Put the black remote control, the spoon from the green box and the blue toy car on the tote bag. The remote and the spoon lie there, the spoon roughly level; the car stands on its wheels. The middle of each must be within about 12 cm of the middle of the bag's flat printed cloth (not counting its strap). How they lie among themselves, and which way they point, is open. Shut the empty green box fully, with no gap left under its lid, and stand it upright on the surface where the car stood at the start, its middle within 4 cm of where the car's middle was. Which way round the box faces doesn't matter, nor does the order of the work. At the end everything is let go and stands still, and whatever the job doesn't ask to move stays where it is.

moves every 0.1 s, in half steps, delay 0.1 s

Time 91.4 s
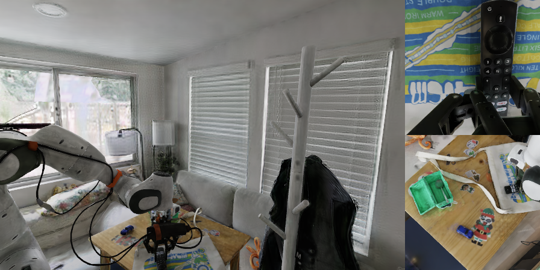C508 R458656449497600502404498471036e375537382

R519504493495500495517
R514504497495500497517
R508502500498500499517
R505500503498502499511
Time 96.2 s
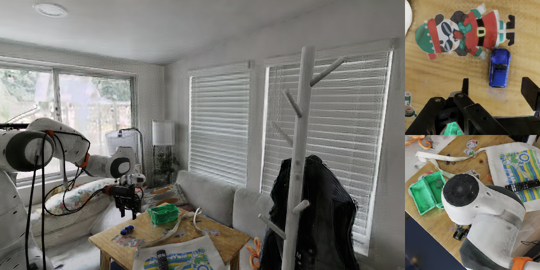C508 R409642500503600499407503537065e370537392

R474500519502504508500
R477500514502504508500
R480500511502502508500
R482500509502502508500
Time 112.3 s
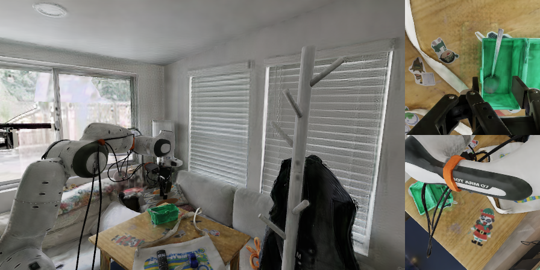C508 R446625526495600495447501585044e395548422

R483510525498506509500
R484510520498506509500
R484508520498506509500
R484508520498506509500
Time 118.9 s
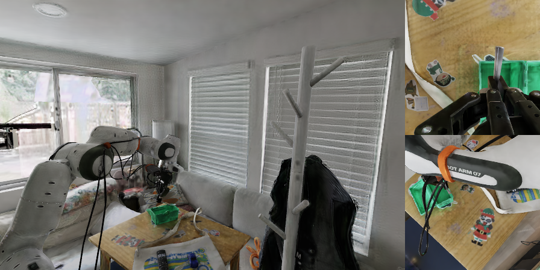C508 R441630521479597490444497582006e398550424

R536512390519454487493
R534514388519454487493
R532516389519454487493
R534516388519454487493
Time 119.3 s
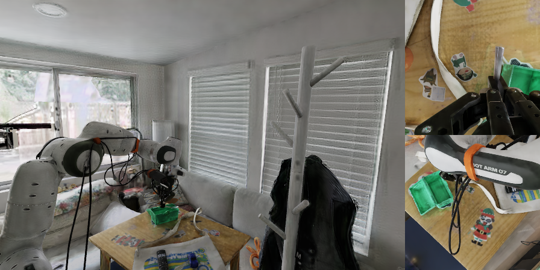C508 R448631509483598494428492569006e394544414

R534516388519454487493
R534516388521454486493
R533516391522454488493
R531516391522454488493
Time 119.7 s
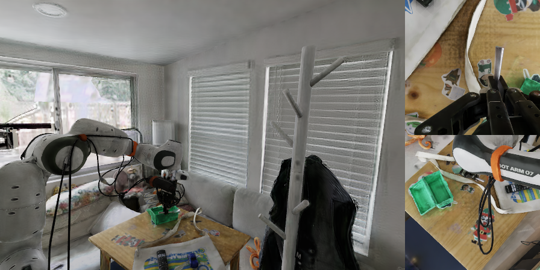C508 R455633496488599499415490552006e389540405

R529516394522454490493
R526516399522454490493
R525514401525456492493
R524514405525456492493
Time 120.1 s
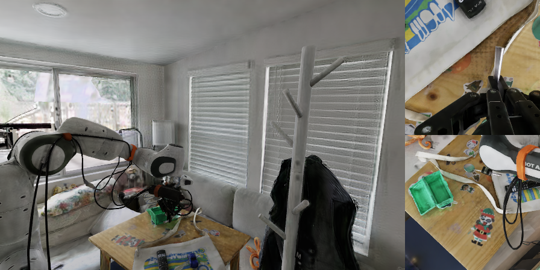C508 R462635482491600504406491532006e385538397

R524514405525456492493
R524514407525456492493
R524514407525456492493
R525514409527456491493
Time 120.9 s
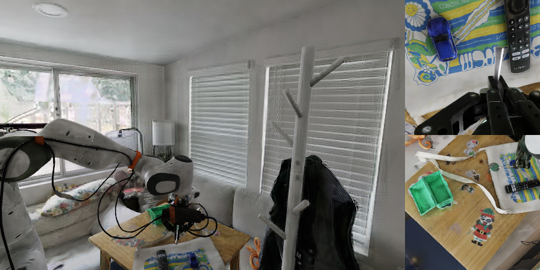C508 R473639455491598518401493489006e380537386

R516552440522466490493
R507548461516476492493
R502550477513484493493
R500550490509490494493
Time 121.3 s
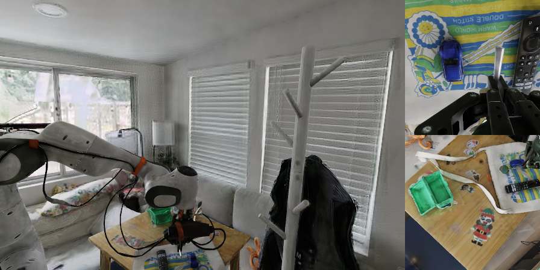C508 R476644446490597523404497474006e381537384

R500550494507494496493
R501548496507496496493
R501542496507498496493
R501530496507498494493
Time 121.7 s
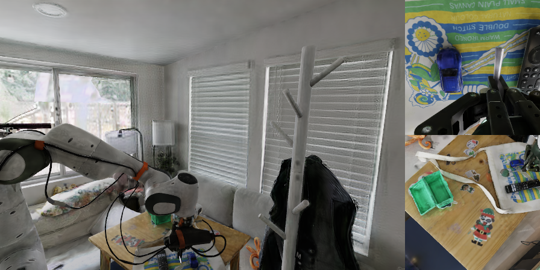C508 R477650445490597524404497472006e382537386

R499526496507498494493
R499522496507498494493
R498524499507498496493
R498528499507498496493
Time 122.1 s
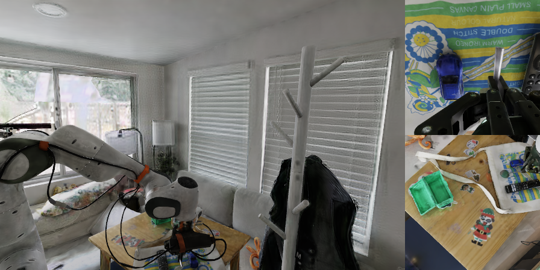C508 R477653445490597524404497472006e384537387

R498528499507498496493
R499522496507498496493
R499516496505498495493
R499510496507498494493
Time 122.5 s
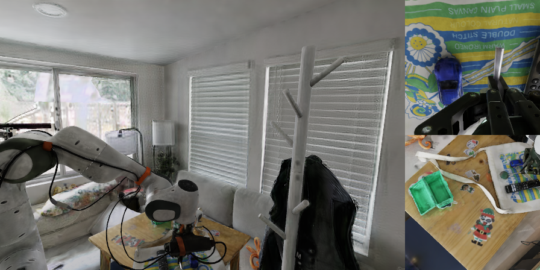C508 R477655445490597524404497472006e385537388

R498508499507498494493
R497508497507498494517
R495506497505498497517
R494502500503498497517
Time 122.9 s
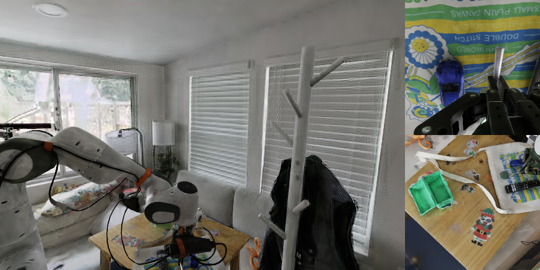C508 R477656444491596525404499471011e385537388

R494498501502498500508
R495494503
R496494501
R498496500
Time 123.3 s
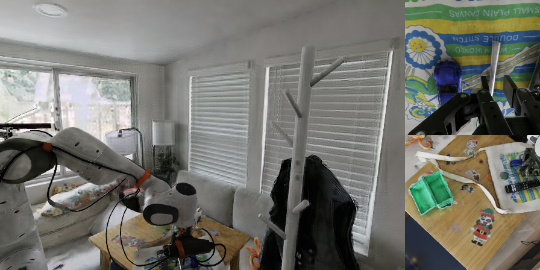C508 R477657445492596526404500470024e385537387

hold
hold
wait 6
R500474498
R500446498500502500500
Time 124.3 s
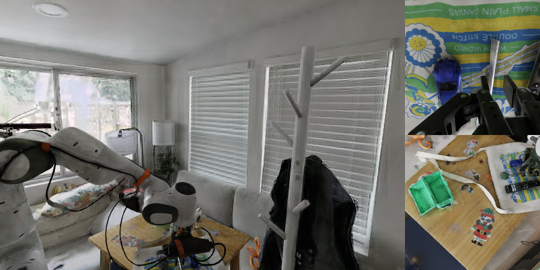C508 R477656445492596527405500470024e384537386

R500418506498512500500
R499400511494524501500
R492404525490534500516
R485416541486538501516
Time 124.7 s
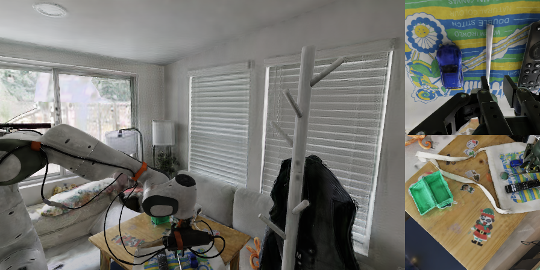C508 R476647447492596528403499476025e381537384

R479442557486540501513
R475462566484538502500
R477478572484536502500
R478486576484536502500
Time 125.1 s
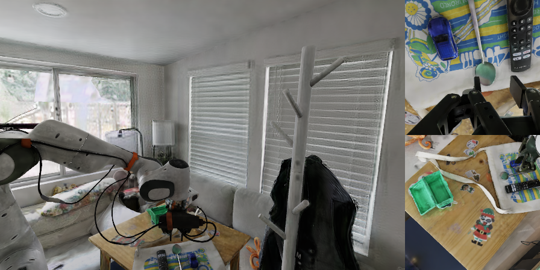C508 R472638456495596526400496494040e376537382

R481490579486534501500
R483492581485534500500
R488494583485534500500
R491494587485534500500
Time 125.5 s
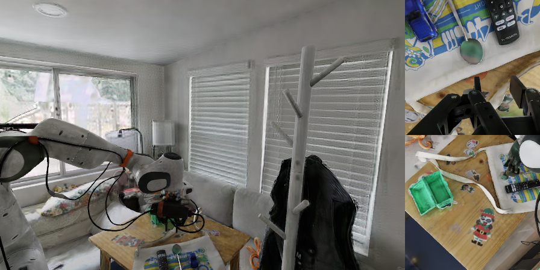C508 R465636468496597523401494510040e376537385

R491496589487534499500
R492496591487534499500
R492496591487534499500
R490496591487534499500
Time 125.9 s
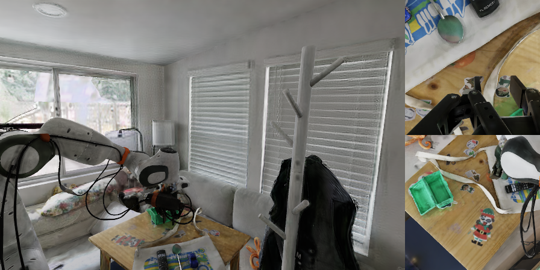C508 R461634481498598520404493525040e377537389

R490496593485534500500
R488496592485534500500
R488494594485534500500
R488494594485534500500
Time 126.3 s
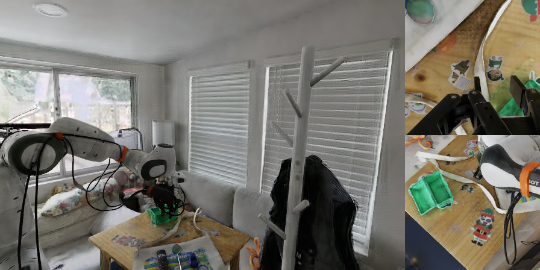C508 R456633493499599516409493540040e381537395

R488494594487534499500
R488496594488534501500
R487496596488534501500
R487496596488534501500
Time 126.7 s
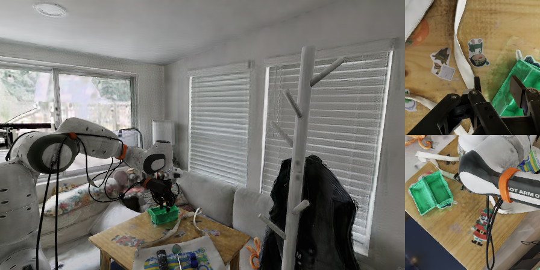C508 R451632506500599513416493554040e384539402

R487496598485536500500
R487496598485536500500
R488496600487534499500
R488498602487534499500
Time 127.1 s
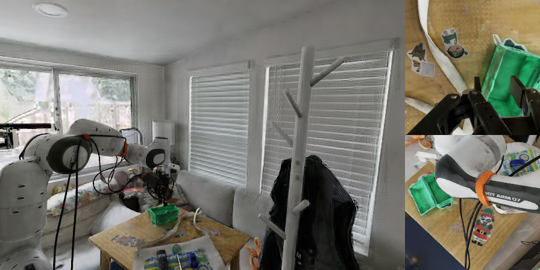C508 R446631519500600509426494567040e389542410

R491498595489532499500
R495498586489530499500
R498500575489526499500
R505500554491520498500
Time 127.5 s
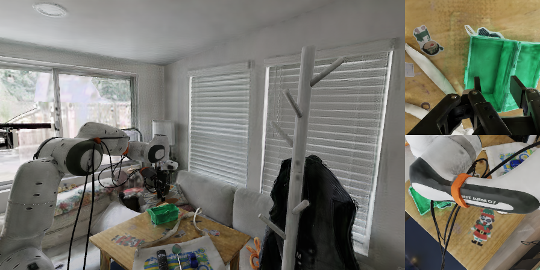C508 R442630531499600505436495577040e393546419

R508502548493516498500
R508502541493516496500
R507500537493514496500
R506500533493512496500
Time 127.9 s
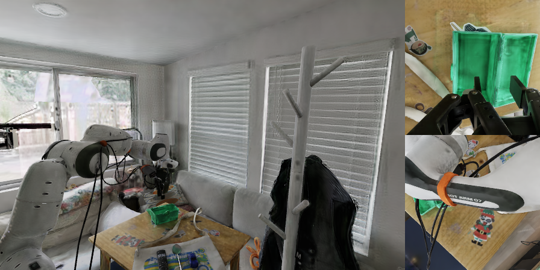C508 R441629536498600503441496581040e395549424

R506502532495512495500
R507502529495512495500
R507502529495512495500
R507502527495510495500
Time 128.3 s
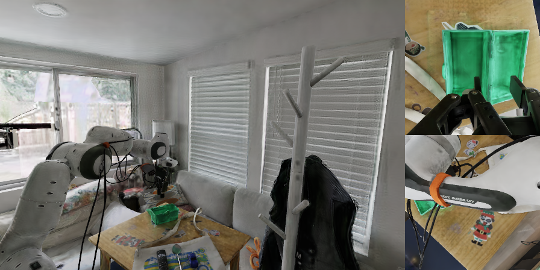C508 R440629540498600503445497583040e396551427

R510504522495508495500
R510504516495506495500
R513506511495506495500
R513504509495506495500
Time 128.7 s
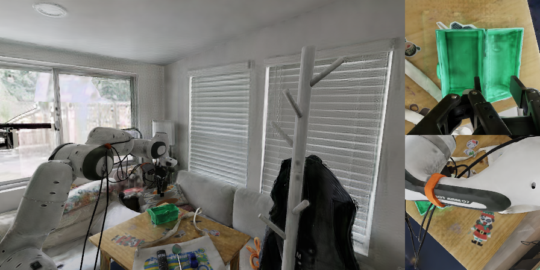C508 R439629542498600502446497584040e396552429

R512504507497506495500
R512504507497506495500
R508504508
R506504507
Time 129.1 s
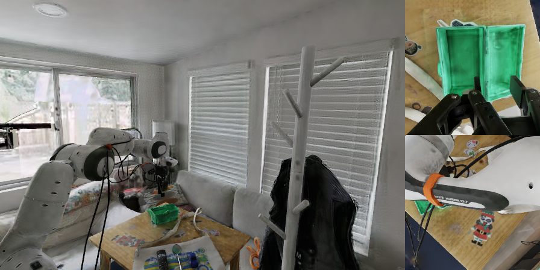C508 R440629542500600501448499585040e396553430

R503502503
hold
hold
hold
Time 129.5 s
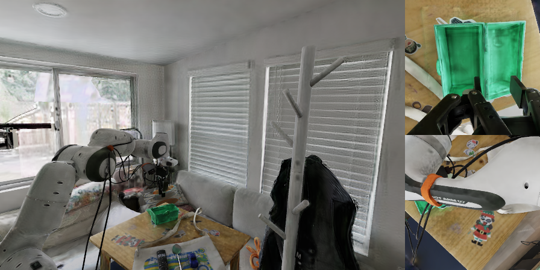C508 R441630543501600500449500586040e397554431

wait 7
R499524496
R499548496500498502500
R497570497
R498584500
R501584504
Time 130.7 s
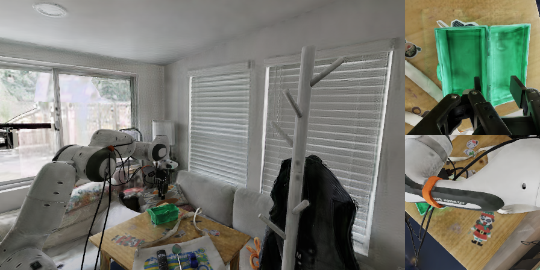C508 R441634542500600499449501586040e397554432

R501580504
R503568505
R503560505
R503540505
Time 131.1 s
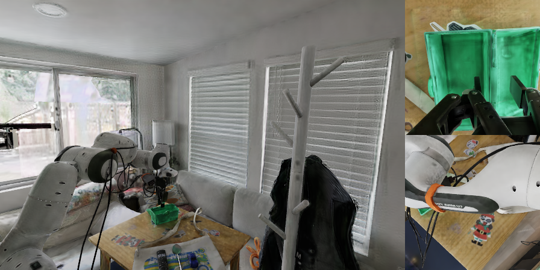C508 R440645542499600499448501586040e398555433

R503524505
R505512505
R506508507
R506506507503498497460
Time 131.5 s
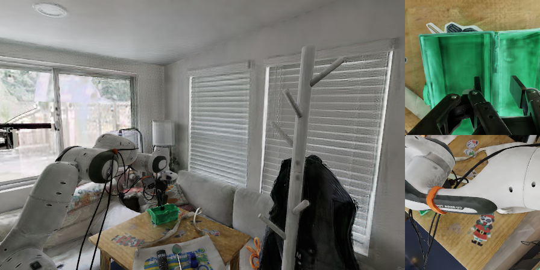C508 R440648542499600499448500586040e399556433

R505506503501498498460
R502506501501498498464
R502504501502498500473
R502502500500498500483
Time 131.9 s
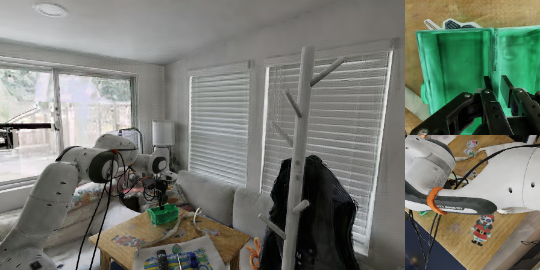C508 R441649542500600500448500585015e399556433

R500502500500498500486
R500502500500498500486
R500502500500500500486
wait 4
R500480500
R500458500
R500436500
R500416498
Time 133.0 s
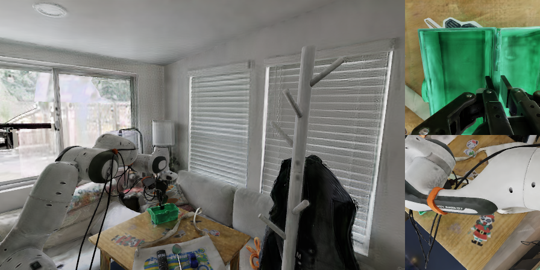C508 R441648543501600501448500585013e398555433

R497424497
R495440495
R494462493
R493476496
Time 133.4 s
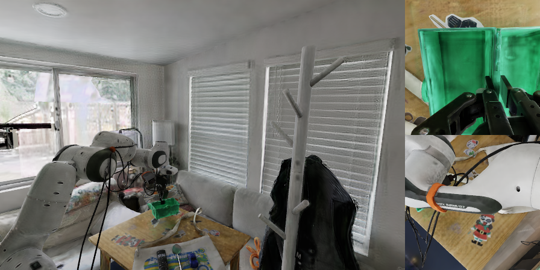C508 R442641543502600502448499585013e398554431

R493480496
R493480496
R493480498
R494486501
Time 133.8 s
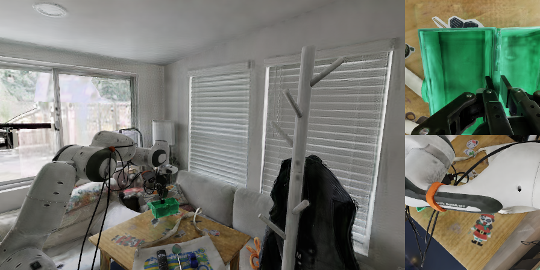C508 R441640542501600500448500585013e397554431

R494492501
R496498501
R496502501
R497504503
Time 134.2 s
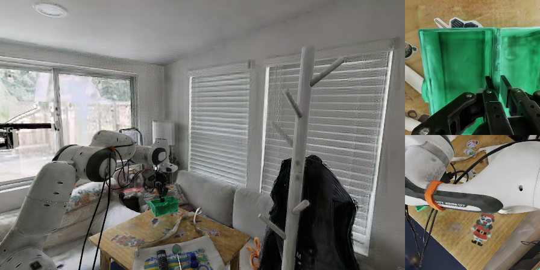C508 R441638542501600500448501585013e397554431

R499502502
hold
hold
hold
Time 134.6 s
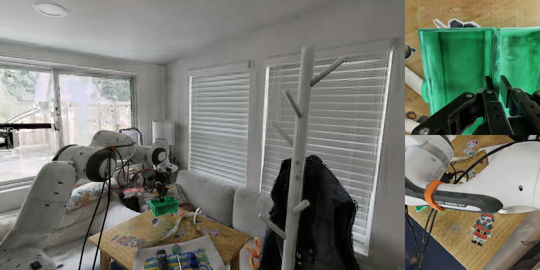C508 R440638542500600500448500585013e397554431

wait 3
R479502483500496500490
R454502466500492500490
R433502447500490500490
R418498434501488498490
R413492425503488497490
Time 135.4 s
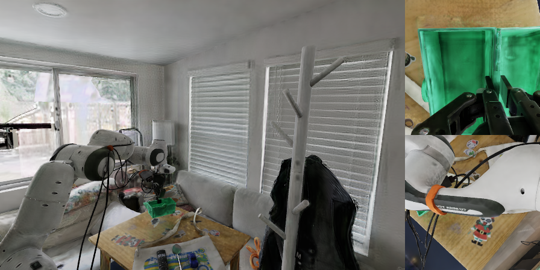C508 R435639540499600499445500583013e396552429

R414492418503488497490
R415494414505488497490
R417496414505488497490
R417498414505488495490
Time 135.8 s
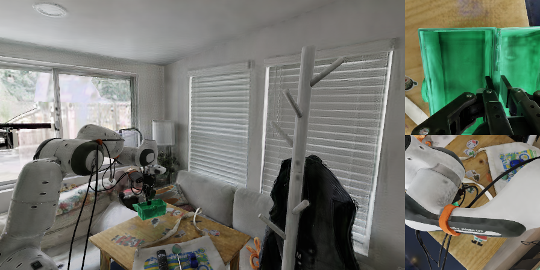C508 R423638532498600498440500580013e389546421

R417500416505488495490
R417500416505488495490
R420500417505488495490
R422504418505488495490
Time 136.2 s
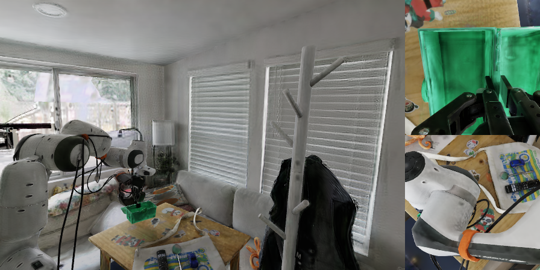C508 R411638523498600498435500576013e383541412

R429508423505488495490
R447510437505490497490
R465524451505494497490
R481534464505496497490
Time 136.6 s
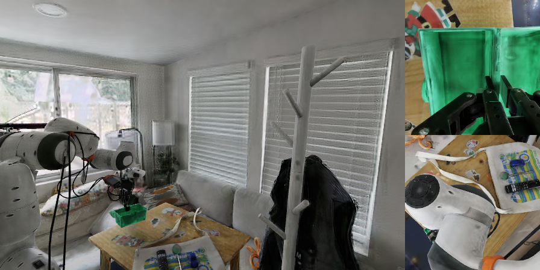C508 R400638515498600498430500572013e377538404

R489540472505498497490
R490540478505498497490
R489532480505500497490
R492526484505500497490
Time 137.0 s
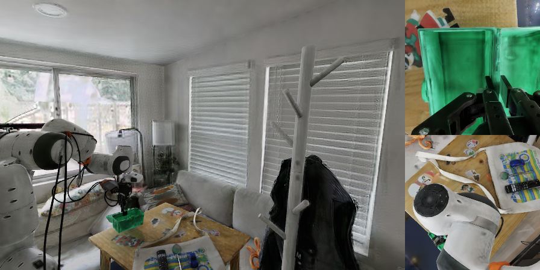C508 R399643512498600498430500571013e376538402

R493522487505500495490
R495522489505500495490
R498522490505500495490
R498522492
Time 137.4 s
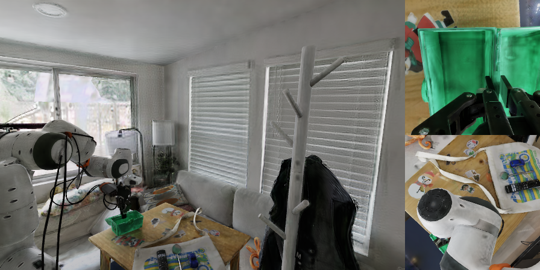C508 R398646511498600499429500571013e376538402

R500516492
R500512494
R500508494
R501508496
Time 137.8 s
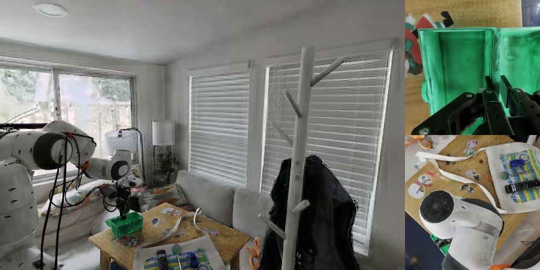C508 R398648511498600499429500571013e376538402

R500508494503500497518
R500508494503500497518
R500506494503500497518
R500502494501502498510
